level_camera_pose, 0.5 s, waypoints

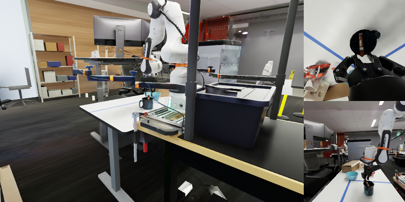R -27 318 1433, 1 99 14, -100 0 5, 46. Camera 430, 0 25 97, 100 0 0
R493579608501599514400500505046

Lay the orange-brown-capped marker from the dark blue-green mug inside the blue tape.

R493581609500599513400500504045
